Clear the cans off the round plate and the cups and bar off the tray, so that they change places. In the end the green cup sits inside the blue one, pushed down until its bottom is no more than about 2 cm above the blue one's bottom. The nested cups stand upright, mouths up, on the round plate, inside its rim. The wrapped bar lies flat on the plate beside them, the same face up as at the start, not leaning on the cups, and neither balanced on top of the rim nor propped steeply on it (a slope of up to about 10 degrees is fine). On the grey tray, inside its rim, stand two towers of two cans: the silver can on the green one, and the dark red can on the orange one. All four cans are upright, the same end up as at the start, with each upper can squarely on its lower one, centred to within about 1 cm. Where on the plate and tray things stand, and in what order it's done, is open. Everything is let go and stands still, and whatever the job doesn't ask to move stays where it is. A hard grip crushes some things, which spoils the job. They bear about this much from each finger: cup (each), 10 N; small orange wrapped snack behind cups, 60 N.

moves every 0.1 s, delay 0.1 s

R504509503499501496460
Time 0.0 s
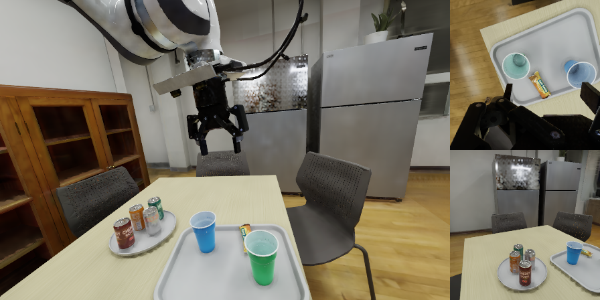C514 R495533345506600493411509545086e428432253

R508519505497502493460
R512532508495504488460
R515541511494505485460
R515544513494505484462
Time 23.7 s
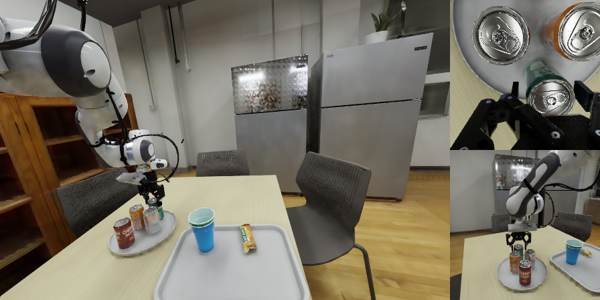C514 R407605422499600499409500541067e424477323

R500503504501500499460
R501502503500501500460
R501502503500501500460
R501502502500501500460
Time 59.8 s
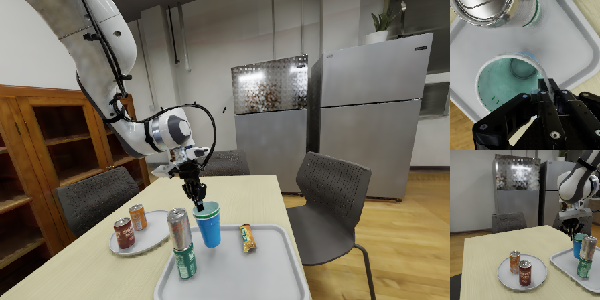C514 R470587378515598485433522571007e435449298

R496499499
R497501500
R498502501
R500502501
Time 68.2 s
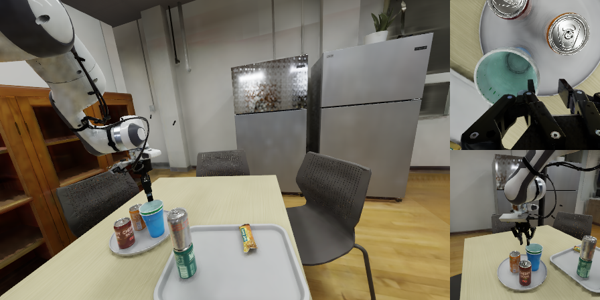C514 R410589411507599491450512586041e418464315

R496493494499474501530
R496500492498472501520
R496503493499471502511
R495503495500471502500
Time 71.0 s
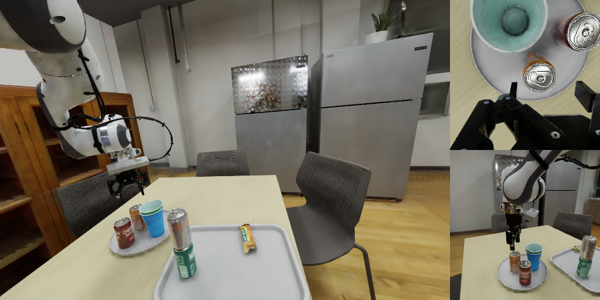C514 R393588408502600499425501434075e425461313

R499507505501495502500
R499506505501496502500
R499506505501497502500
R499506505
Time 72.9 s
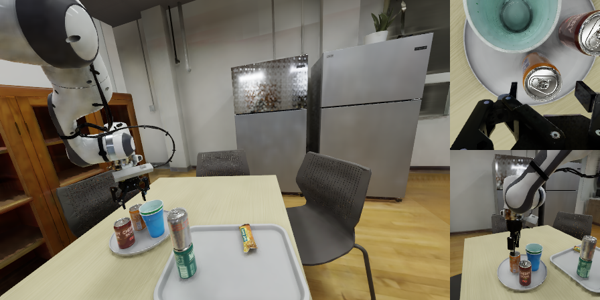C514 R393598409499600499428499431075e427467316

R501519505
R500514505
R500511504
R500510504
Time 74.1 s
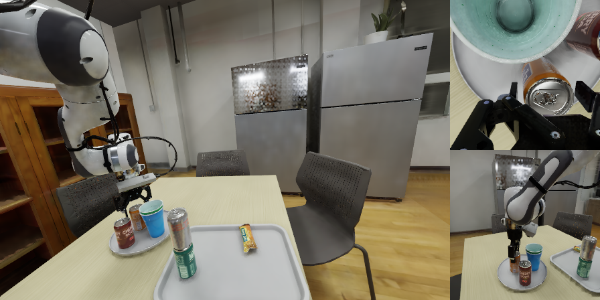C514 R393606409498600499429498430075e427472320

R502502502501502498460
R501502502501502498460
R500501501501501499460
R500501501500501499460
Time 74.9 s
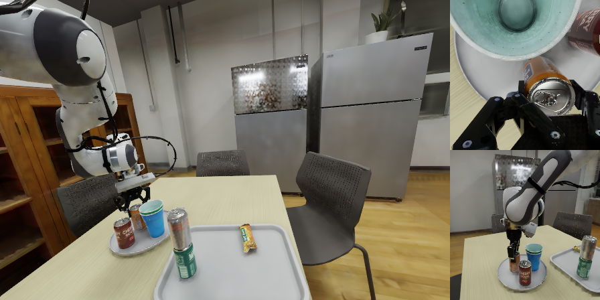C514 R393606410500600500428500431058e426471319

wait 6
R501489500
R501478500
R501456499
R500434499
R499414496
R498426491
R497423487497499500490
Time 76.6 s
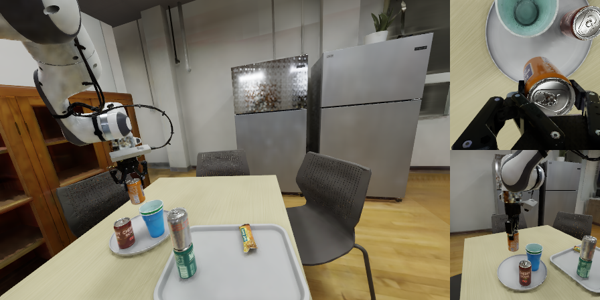C514 R395572414501600502425503434058e426457308

R520451473497513502490
R520468471497519502490
R520482469496523502490
R520488469496525502490
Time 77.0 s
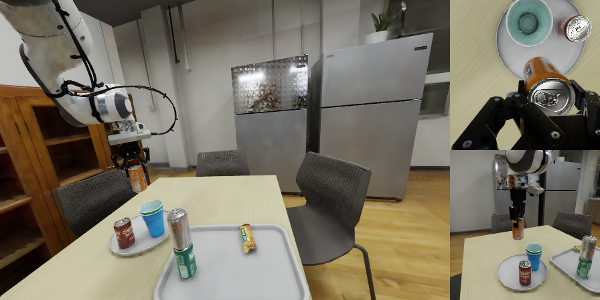C514 R402562412501600502415502447058e427451302

R522492469497526502490
R524492470498527502490
R526493471499528501490
R526494472500528502490
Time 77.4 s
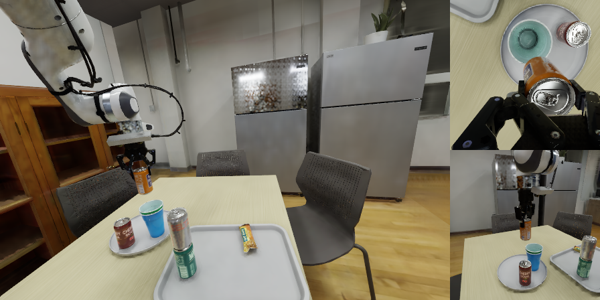C514 R411563407501600499404501471058e428449299

R526495473500527502490
R526496473500527502490
R526496473501527502490
R525496473501528502490
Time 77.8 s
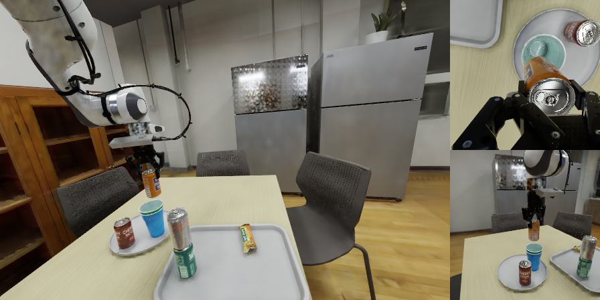C514 R420566403501600499400501495058e429447297

R525496473501528502490
R524495473501528502490
R524495474501528502490
R524496474501528502490
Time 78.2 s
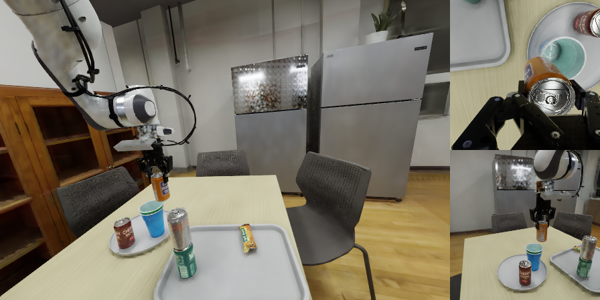C514 R430568399500600500403500523058e431446294

R524496475501528502490
R524496475501528502490
R523496475501528502490
R523496476501528502490
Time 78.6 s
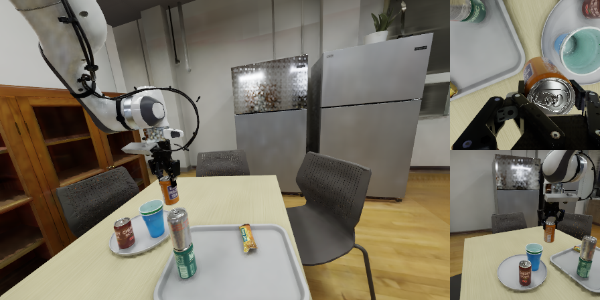C514 R441571394501600500415500552058e432444292

R522497476501528502490
R522498477501528502490
R520499478501528502490
R518501478501528502490
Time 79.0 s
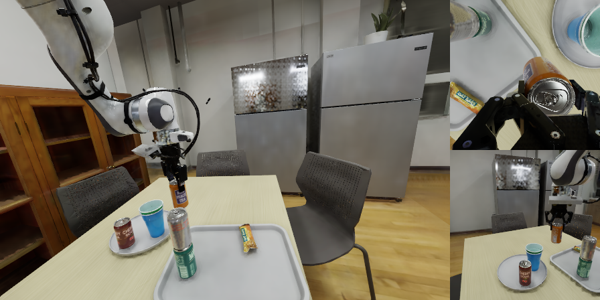C514 R450573390501600500430501571058e433444291

R515503480502528502490
R513505481502527502490
R512515482502523503490
R513524483501518503490
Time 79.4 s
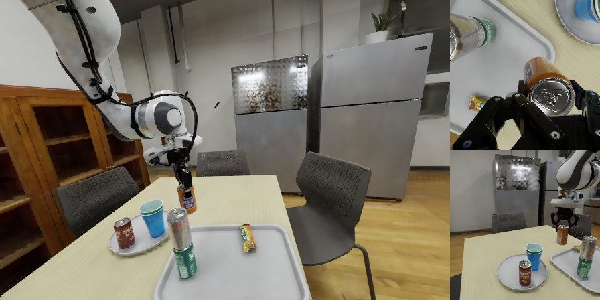C514 R458577386502600501454500589058e435444291

R508522486501513503490
R504529490500508503490
R499534494500504503490
R497538496501503502490
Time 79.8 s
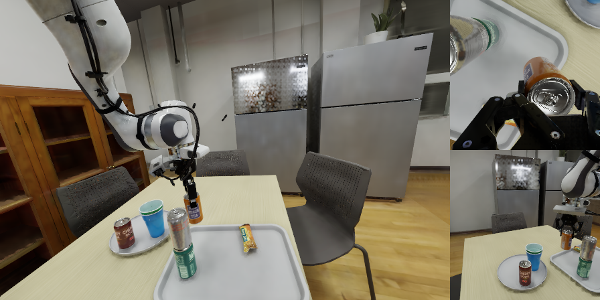C514 R463586383501600501463499593058e437447295

R496531497501502502490
R495528497
R495522497
R495517499
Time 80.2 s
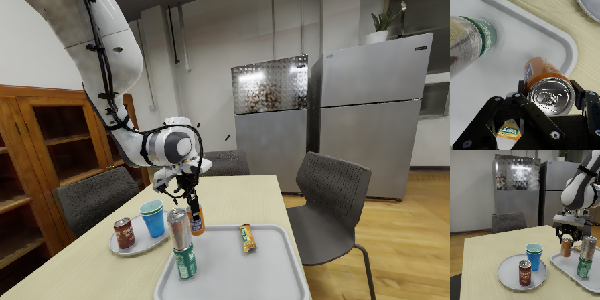C514 R463597382501600502463499593058e439451300

R495513500
R496509500
R496506501
R496505502
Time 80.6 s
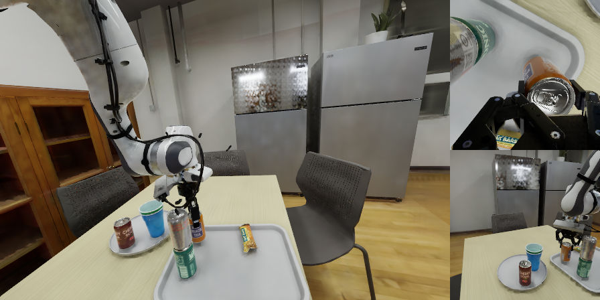C514 R463603382501600502463499593058e440454303

R496504502
R496504503
R496505503
R496503503
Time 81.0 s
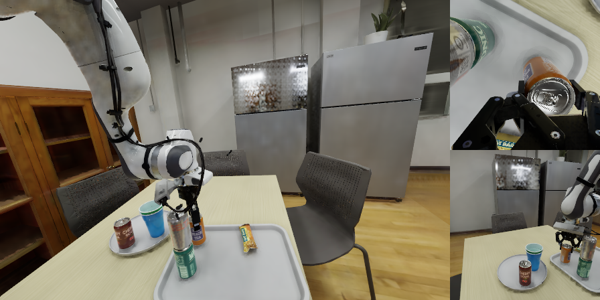C514 R463605381501600502463499593058e441456304

R496501503
R496498502
R496498502
R496498502
R496498502
R496498501
R496498501
R496498501
R496498501
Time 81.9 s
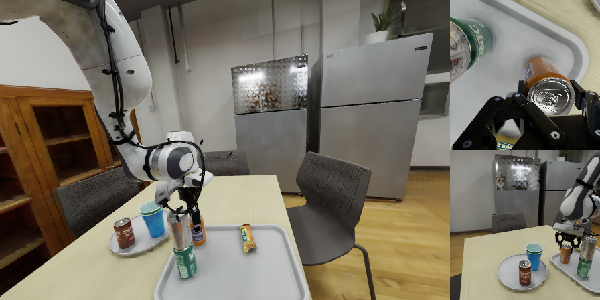C514 R462606382501600502464498593059e441456305

R497498500
R498498500
R499498499
R500498499
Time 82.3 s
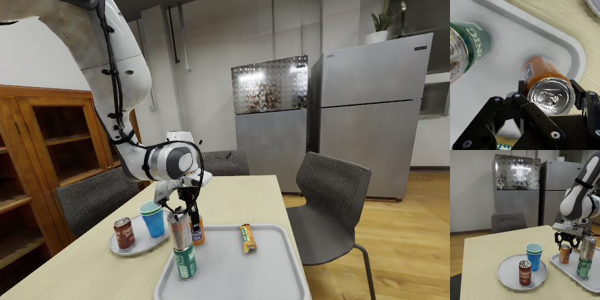C514 R462606383500600502464498593059e441456305

R500498498
R500499498
R500499498
R500499498
R500499498
R500499498
R500499498
R500499498499500500517
R500498499499500500517
R501498499500500500517
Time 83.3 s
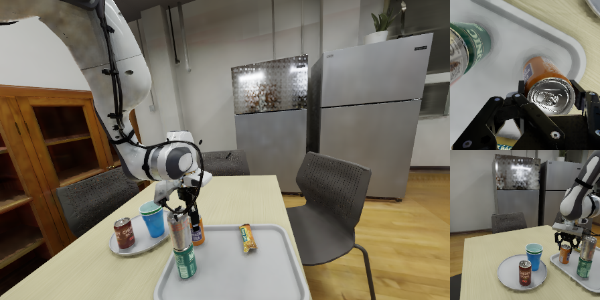C514 R461606382500600502464498593064e441456305

R501498500500500500512
R500500499
R500502498
R500503498
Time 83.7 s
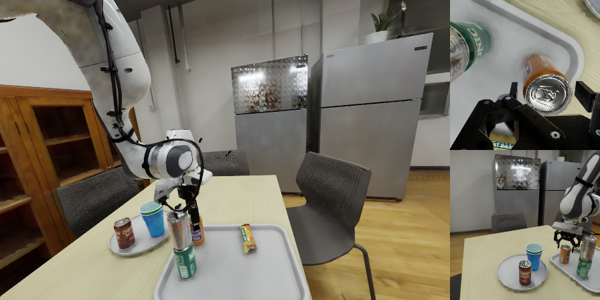C514 R462605383500600502464498593076e441456304

R500503498
R500503498
R500503499
R500503499
R500503499
R500492499
R500481499
R504461500500499500486
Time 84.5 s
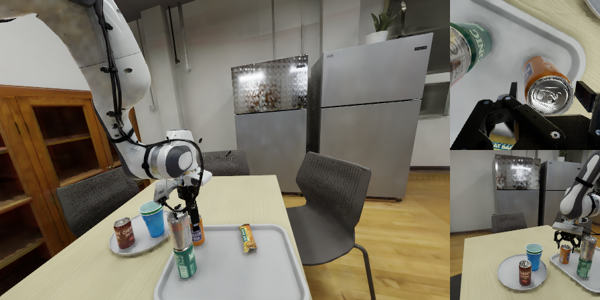C514 R462605382500600502464498593076e440455304

R508442499500499500486
R514447499500491500488
R519459498500483500500
R524480497500478501500
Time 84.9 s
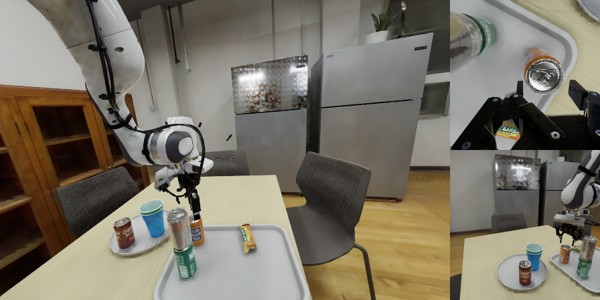C514 R465592383500600502459499591062e440451298

R529496497500475501500
R532505499500474500500
R534508502500473500500
R535510506499473500500
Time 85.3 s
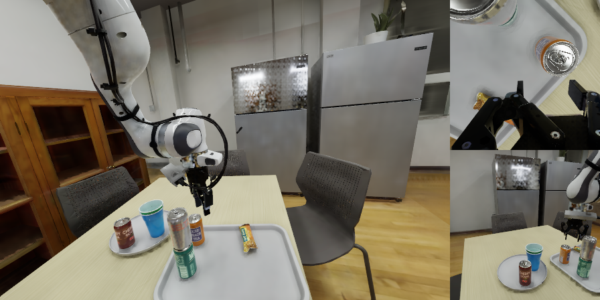C514 R473591380499600501441498581061e443449296

R536511508499472499500
R537511509499472499500
R538511509499471499500
R539511509499471499500
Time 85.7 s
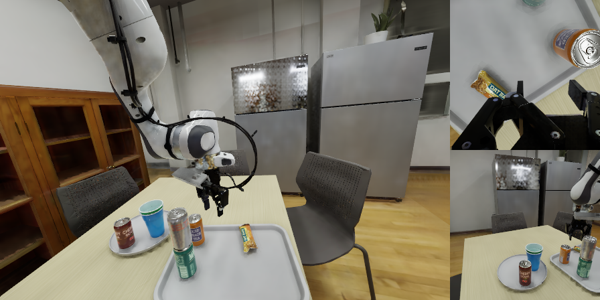C514 R483593380498600501420498560061e449452297

R539511509500471498500
R539511509500472498500
R539512508500472498500
R539512508499472498500
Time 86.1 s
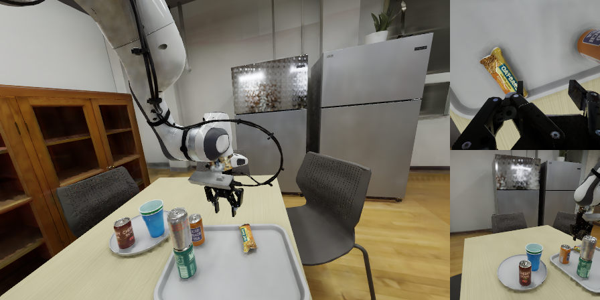C514 R493596380498600500408498539061e454456297

R538511509499473499500
R530509509499479499500
R526510510500481499500
R522511509500482498500
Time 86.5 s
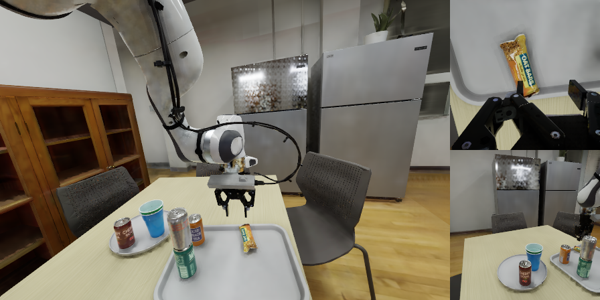C514 R502598380498600500402498517061e460460298

R520511509500482498500
R516509508500486498500
R514509508500490499500
R511509508500494499500
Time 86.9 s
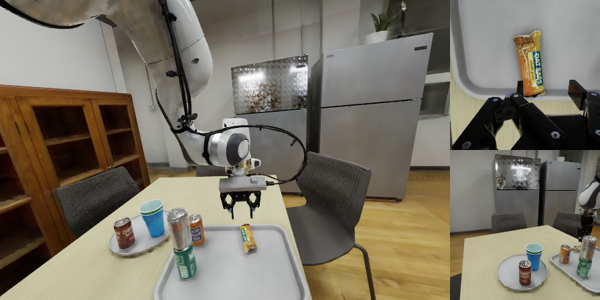C514 R506601380498600500400499503061e463463298

R510510508500495498500
R510511508500496498500
R510511508500496498500
R510510508500496498500
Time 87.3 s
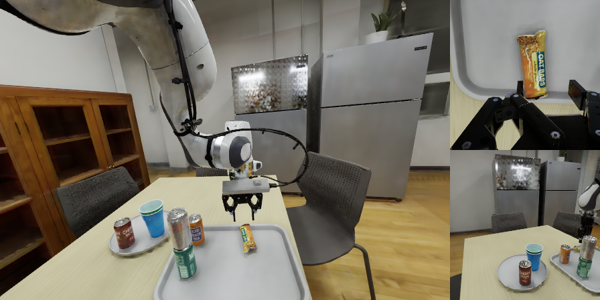C514 R507604380498600499400498501061e465465299

R510507508500496498500
R509505507500497498500
R509503507500497498500
R508502507500497497500
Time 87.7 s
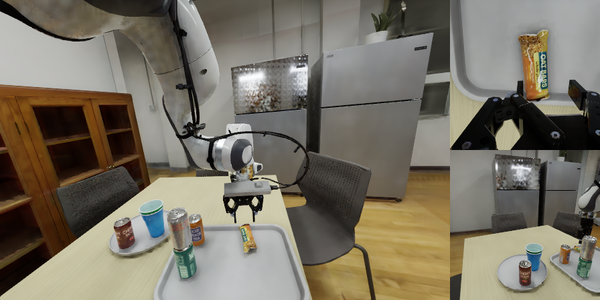C514 R508605380498600499400498500061e465466300

R508501506500497497500
R507501506500498498500
R506502506
R504502504
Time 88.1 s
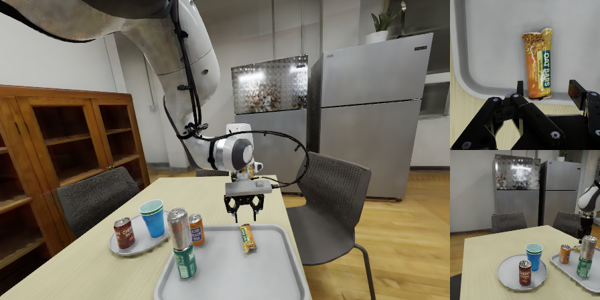C514 R509605381499600499400499498061e466466300

R502502502
hold
hold
hold
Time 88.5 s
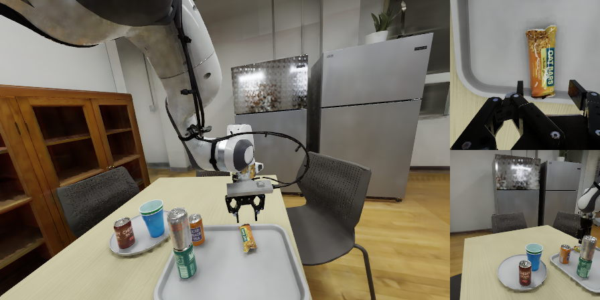C514 R510606382500600499400500497061e466468301

R499498499
R498498499
R499499499
R499499499
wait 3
R499509500500498500500
R499519500500497500500
R499529500500496500500
R500534501501495500500
R502534504502495499500
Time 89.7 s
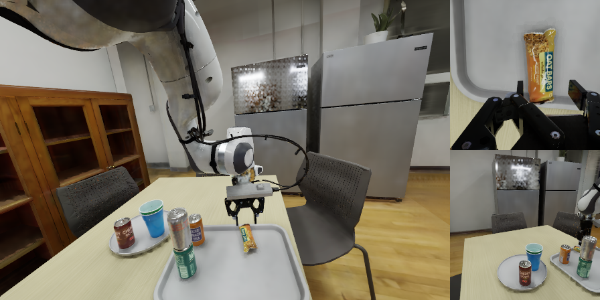C514 R509609381499600497400499496061e467469301

R505530507503496499500
R506522507503496498500
R508518507503497498500
R508515507503497498500
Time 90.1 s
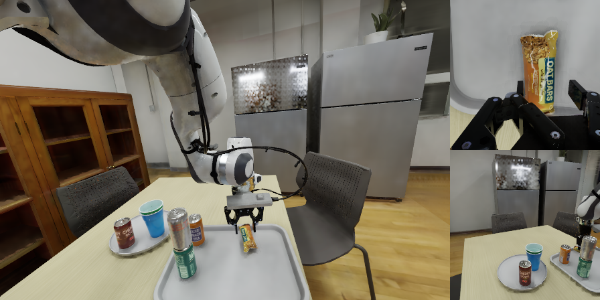C514 R508617380498600497400498495061e469474303

R508514506503497498500
R507515506503497498500
R507515506503497498500
R507514505503497498500
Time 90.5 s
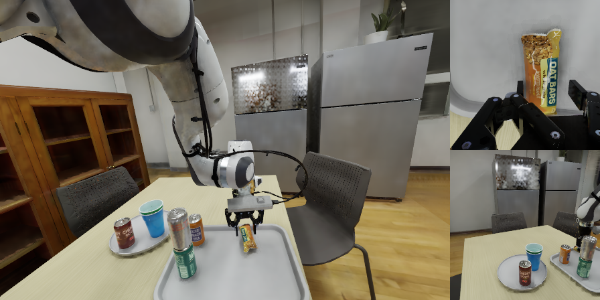C514 R508619381498600497400498495061e469476304

R507514504502497498500
R507511504502497498500
R507509505502497497500
R506507505503497497500
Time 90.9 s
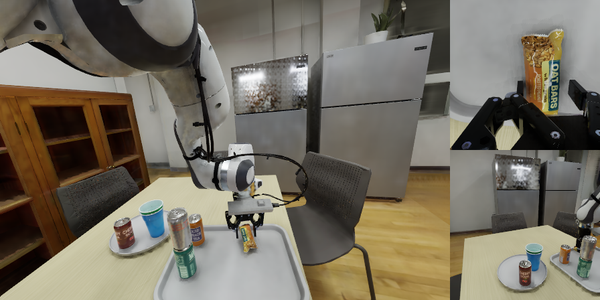C514 R508621381498600497400498495061e470477305

R506506505503497497500
R506506505503497498500
R506506504502497498500
R504505503502497498460
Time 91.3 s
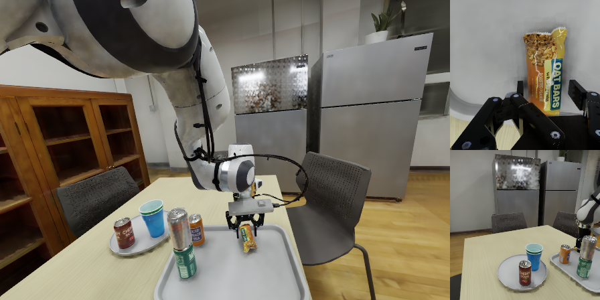C514 R508622381498600498400498494061e470478305

R502504503501498498460
R501502502500499499460
R500500501500500500460
R500499501500500500460
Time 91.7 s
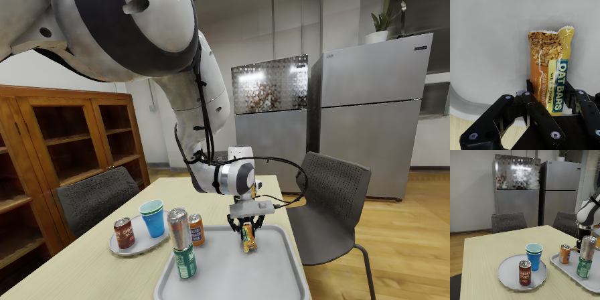C514 R509623382500600500400500492038e470478306

R500499500500500500461
R500499500500500500461
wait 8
R500488499
R500477499
R494456500
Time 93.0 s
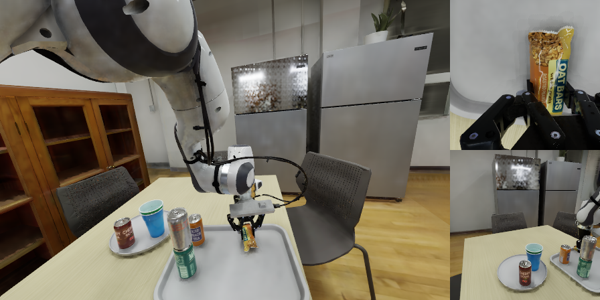C514 R510622382501600500400501492038e469477305

R487438500
R468430501498504501490
R450428500498507501490
R441441498497509501490
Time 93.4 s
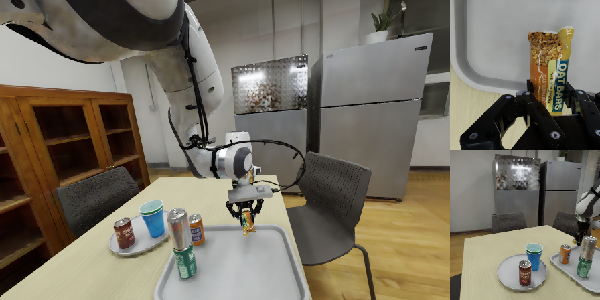C514 R507606388503600502400503493038e464469303

R439456495497510501490
R442468493497510501490
R458480489497509501490
R460484490497509501490
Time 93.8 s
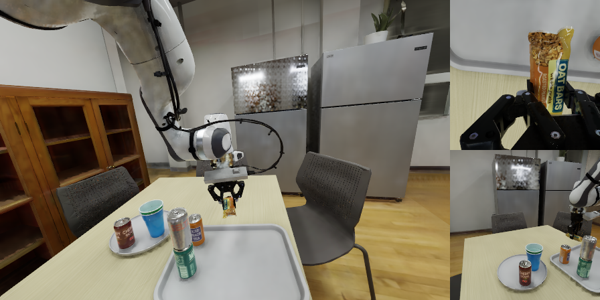C514 R493596391504600503400504499038e456461302

R459485492497509500490
R454484495497509500490
R461485493497508500490
R460484493496508500490
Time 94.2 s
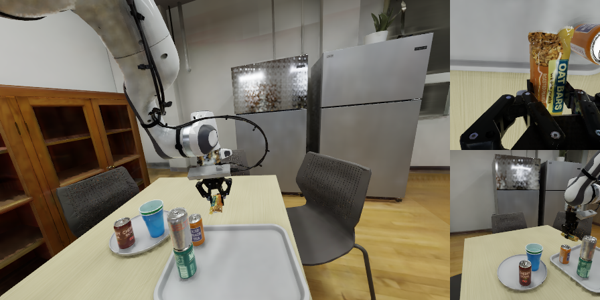C514 R480592394504600502400504505038e451457302

R460484493496509499490
R456484495496510499490
R464486493497508499490
R463486493497508499490
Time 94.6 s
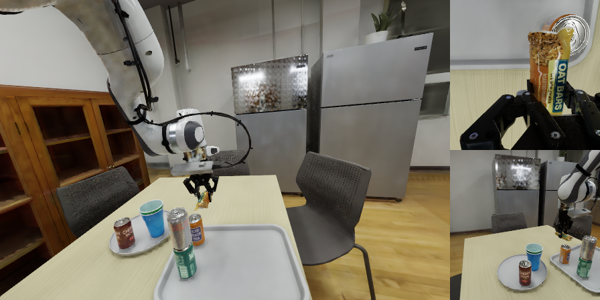C514 R470590397504600502401504511038e446456302

R463486493497509498490
R460485494496510498490
R467486493496508498490
R466486494496508498490
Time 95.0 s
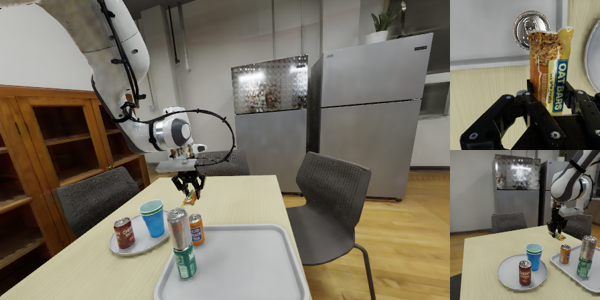C514 R456587400505600501402505517038e440454303

R466485496496508498490
R463485498497509497490
R471486497497508497490
R469486499497508497490
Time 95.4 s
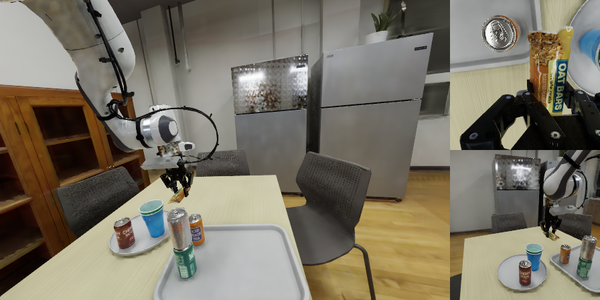C514 R445584402506600501403505523038e436453303

R468485500496509497490
R465484502496509497490
R472487500496508497490
R470487501497508497490
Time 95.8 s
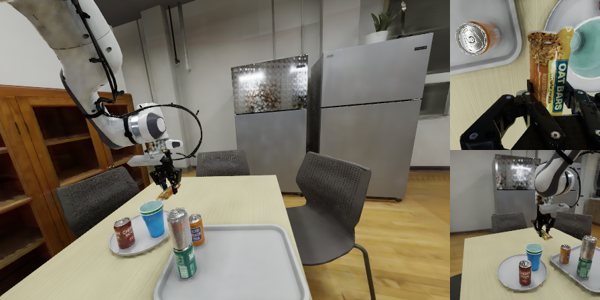C514 R434581404507600500404506529038e431453304

R469487502497508497490
R465487504496509497490
R472489503496508497490
R470491504496508497490
